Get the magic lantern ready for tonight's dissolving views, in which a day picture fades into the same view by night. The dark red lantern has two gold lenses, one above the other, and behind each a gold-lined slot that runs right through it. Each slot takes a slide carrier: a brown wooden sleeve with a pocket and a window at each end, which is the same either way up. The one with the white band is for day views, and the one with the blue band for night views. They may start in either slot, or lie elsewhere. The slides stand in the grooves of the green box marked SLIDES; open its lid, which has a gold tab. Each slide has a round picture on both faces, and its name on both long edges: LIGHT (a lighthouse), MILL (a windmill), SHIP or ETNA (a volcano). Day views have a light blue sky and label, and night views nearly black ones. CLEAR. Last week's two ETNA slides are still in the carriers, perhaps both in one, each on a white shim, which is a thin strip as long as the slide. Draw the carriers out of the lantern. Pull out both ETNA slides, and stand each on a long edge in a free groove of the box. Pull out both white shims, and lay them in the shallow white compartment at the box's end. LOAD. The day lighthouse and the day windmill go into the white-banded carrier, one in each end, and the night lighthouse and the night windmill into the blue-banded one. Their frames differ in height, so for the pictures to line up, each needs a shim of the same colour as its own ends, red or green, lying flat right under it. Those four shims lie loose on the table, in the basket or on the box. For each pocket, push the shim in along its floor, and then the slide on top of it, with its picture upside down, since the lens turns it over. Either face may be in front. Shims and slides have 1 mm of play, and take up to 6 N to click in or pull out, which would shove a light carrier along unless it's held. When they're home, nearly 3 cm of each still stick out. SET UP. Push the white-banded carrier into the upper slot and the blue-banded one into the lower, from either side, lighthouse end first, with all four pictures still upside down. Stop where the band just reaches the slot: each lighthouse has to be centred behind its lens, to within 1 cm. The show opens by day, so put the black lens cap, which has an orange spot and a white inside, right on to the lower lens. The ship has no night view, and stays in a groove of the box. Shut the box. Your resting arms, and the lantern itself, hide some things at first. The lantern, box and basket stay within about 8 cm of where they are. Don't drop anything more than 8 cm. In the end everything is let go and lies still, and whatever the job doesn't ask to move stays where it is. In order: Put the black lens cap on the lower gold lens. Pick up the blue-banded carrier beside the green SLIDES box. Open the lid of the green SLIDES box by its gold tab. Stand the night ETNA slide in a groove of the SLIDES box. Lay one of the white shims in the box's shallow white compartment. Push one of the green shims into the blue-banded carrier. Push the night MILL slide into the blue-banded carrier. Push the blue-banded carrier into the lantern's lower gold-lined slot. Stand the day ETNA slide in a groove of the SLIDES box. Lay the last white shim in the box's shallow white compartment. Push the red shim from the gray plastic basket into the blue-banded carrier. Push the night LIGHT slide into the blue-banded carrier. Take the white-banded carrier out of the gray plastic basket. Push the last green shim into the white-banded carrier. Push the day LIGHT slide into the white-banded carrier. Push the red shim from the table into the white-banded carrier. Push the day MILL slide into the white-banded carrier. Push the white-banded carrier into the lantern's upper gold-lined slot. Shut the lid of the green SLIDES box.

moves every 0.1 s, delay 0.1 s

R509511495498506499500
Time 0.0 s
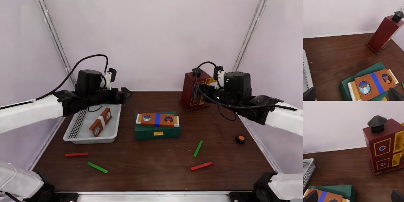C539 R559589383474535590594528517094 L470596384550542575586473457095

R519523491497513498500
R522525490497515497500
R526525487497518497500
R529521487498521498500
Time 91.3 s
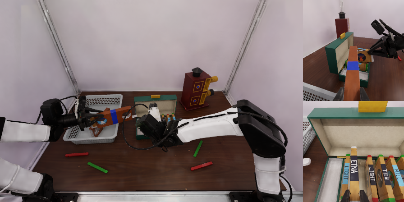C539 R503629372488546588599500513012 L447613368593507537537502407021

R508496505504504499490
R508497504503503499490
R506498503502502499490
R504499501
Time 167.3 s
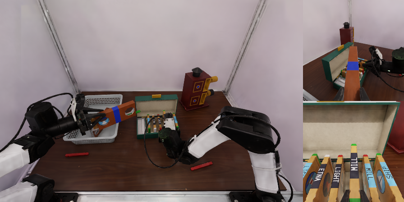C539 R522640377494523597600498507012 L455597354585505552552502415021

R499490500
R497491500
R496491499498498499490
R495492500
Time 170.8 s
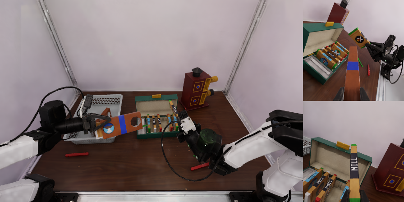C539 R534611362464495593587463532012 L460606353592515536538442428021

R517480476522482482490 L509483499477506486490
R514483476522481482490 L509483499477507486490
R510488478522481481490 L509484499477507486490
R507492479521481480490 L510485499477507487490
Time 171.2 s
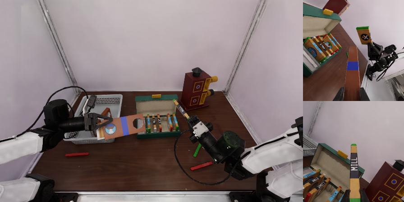C539 R541604356449484585576446535012 L462607352595514529529422444021

R504495481521481481490 L510485499477507487490
R501497482521480481490 L509485499477507487490
R497504485520480479490 L509484499477507486490
R494508485520480479490 L509483498476508485490
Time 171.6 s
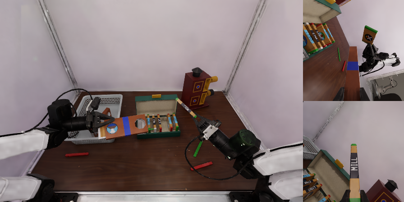C539 R544598354436475573564430532012 L464607353597511522518408464021

R491511486520479478490 L509486498476508486490
R490512488520479479490 L509492496476508488490
R487514492520479479490 L507494495482506491490
R484513495520479481490 L504494495489504494490
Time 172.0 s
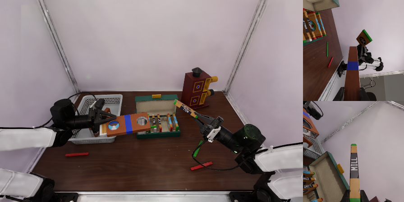C539 R544600354422478558545415528012 L466605354599504516506401485021

R482508498522479482490 L502493495495502496490
R484506499523479483490 L501494497498502498490
R486507500523480484490 L501496497
R487510502522481483490 L501498498
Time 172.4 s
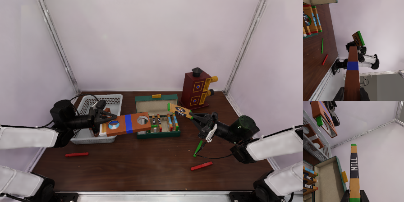C539 R539601356409482539527405519012 L467604353599502514504401488021

R487515503520482483490 L501498499
R488519505518482482490 L501498499
R487523508516484482490 L501498500
R486525510514486481490
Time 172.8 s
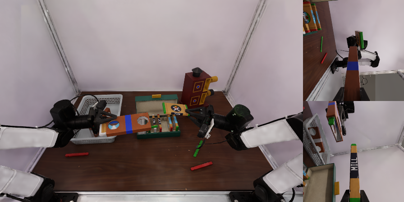C539 R535600358403488520512401500012 L467604352599502513503401490021

R482523504509491486490
R481522498504495490490
R482522494500498493490
R482520494499499495490
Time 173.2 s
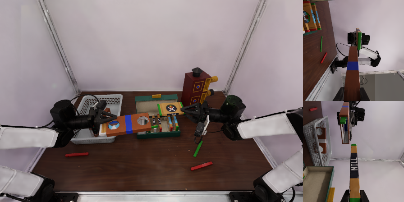C539 R530601358401495511504401489012 L467604352599502513503401490021

R487516497498501496490
R492513499498502497490
R494512499498501498490
R495511497498501498490
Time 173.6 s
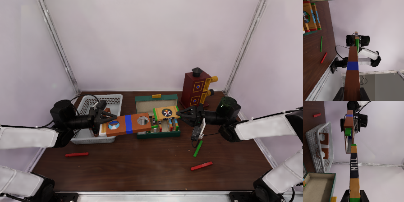C539 R527602356401497509502401489012 L467604352599502513503401490021

R495510495
R495510494498500498490
R497510496
R499511498498501498490
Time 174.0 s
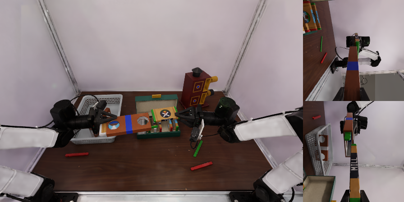C539 R525602354400496508503401489012 L467604352599502513503401490021

R500511500498502498490
R501511500498502498490
R501511500498502498490
R501511499498502498490
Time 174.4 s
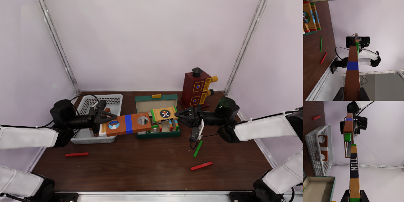C539 R525602354400496508503401489012 L467604352599502513503401490021

R501511499498501498490
R501510499498501498490
R500506500
R500504500
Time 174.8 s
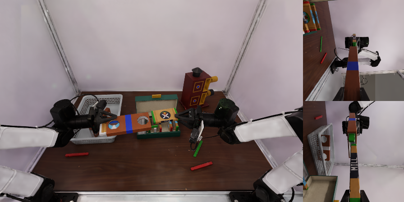C539 R525604354400498510501401490012 L467604352599502513503401490021

R500502500
hold
hold
hold
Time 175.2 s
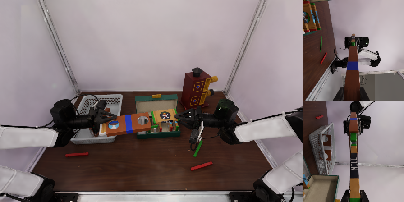C539 R525605354401498510501400490012 L467604352599502513503401490021

hold
R497501499 L499500501
R494501498 L499499503
R491500498 L499499505
R493500500 L499500505
R496501502 L499502503
R498500504 L499505501
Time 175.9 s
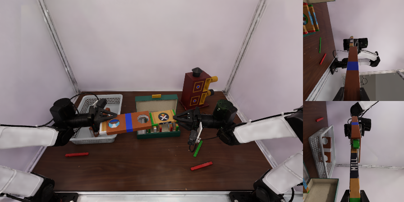C539 R524605352400498509501400490012 L467602353599501513502401488021

R498500504 L499505501
R498500504 L499505502
R498500503 L499505504
R498500503 L498505507
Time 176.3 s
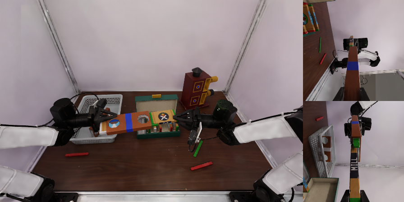C539 R524605353400499510501400491012 L467603353599501512503401489021

R499500503 L498503506
R499498502 L498502505
R499497502 L497501503
R499496502 L498502503
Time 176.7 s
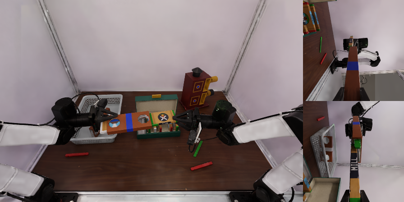C539 R523606353400499510500400492012 L467603354599502512503401490021

R500496501 L497502503
R500497501 L497502503
L498501502
hold
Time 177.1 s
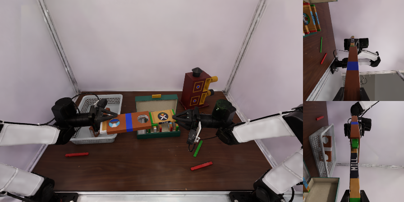C539 R523605353400499510500400491012 L467604355599502512503401490021

hold
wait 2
L500499502
L499500503
L499500503
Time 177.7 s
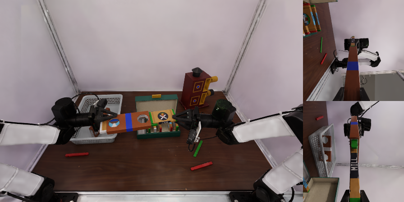C539 R523605353400499510500400491012 L467603355599502512503401490021

L499500502
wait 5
R498500499
R496500498
R494500499
R492500498
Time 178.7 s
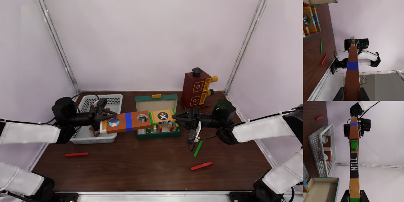C539 R523605353400498510501400490012 L467603355599502512503401490021

R491501498
R490502498
R492503499
R493503499
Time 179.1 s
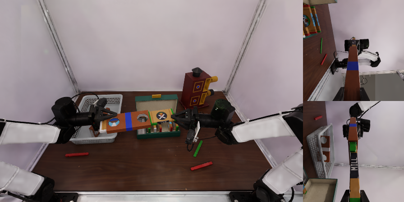C539 R521604353400498510501401490012 L467603355599501512503401489021

R496503500
R496503500
R497503500
R497502500
R497502500
R498502500
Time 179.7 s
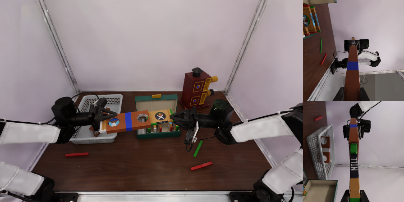C539 R520604353400498509501401490012 L467603355599501512503401489021

R499502500
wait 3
R498501500
R495501499
R492500498
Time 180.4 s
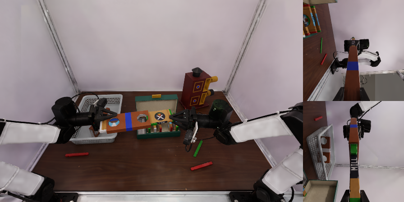C539 R519605353400498510501401490012 L467603355599502512503401490021

R493499498
R493499499
R493499499
R492499499
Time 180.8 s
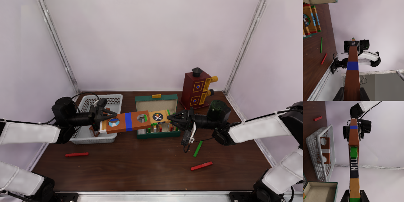C539 R517605352401498510501401490012 L467603355599502512503401490021

R491499499
R491499499
R492499499
R492499499500500500509
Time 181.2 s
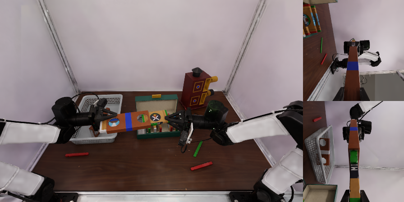C539 R514605352400498510501400490012 L467603355599502512503401490021

R492499499
R492499499
R491499499
R491499499
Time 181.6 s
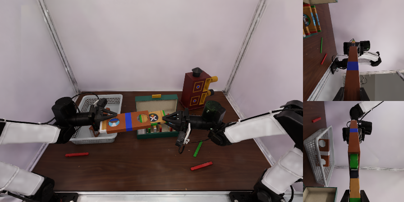C539 R512605351401498510501400490012 L467603355599502512503401490021

R491499499
R492499499
R492499499
R492499499
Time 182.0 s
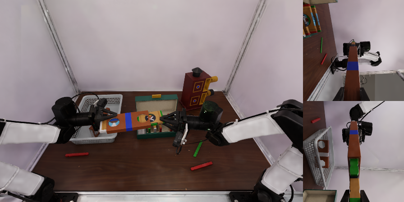C539 R509605351401498510501400490012 L467603355599502512503401490021

R491499498
R491499497
R492499497
R492499496500498500500 L500499500
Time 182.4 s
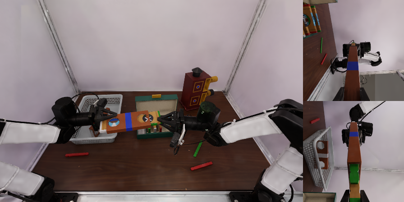C539 R507605350401498510501401490012 L467603355599502512503401490021

R492499494500497500500 L501499501
R492499492500496500500 L501499501499499500490
R492499491500495500500 L501499502
R491499489500494500500 L501499503
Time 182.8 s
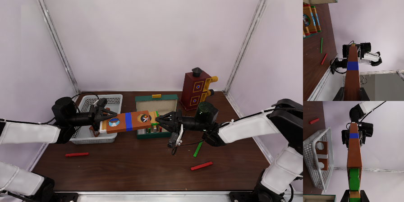C539 R505605350401498510501401490012 L467603355599502512503401490021

R492499488500494500500 L500499503
R491499487500494499500 L501499503500498500490
R492499486500494499500 L501499503
R490499484500493499500 L501498503
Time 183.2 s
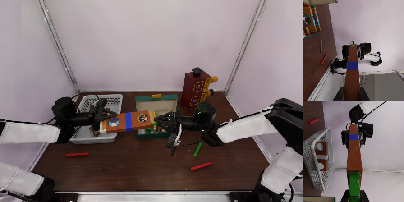C539 R503605350401498510501401490012 L467603355599502512503401490021

R489499483500492500500 L501498504
R490499483500492500500 L501499504
R489499483500492500500 L501499504
R489499484500492500500 L500498504
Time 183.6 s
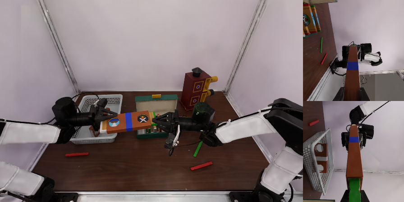C539 R502605349400498509501401490012 L467603355599502512503401490021

R489499484500493500500 L500498504
R490498484500493500500 L500498504
R490498483500492500500 L501498503
R490498483500492500500 L501498503
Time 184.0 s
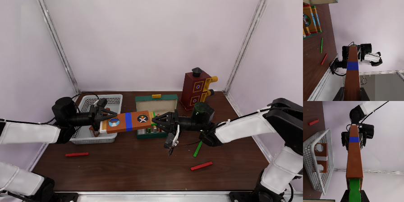C539 R502605349400498510501401490012 L467604356599502512503401490021

R491498483500492500500 L501498503
R491498483500492500500 L501498503
R491498482500492500500 L501498503
R491498482500492500500 L501498503
R495498493500497500500 L500499501
R500499503500501500500 L499499500500500500490
R500499502500500500521
R499499499500499500521
R499499498500499500514
R500499498 L499499496
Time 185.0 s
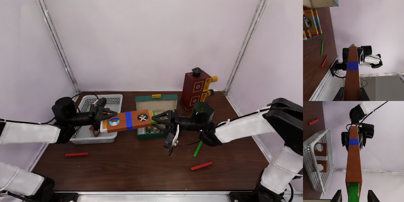C539 R501605349401498510501401490033 L466604357599502515503401490021

R511499498499497500500 L499499495500503500490
R522499498499496500500 L500499495500503500490
R533503501491496498500 L500499495
R542506502484497496500 L501498495
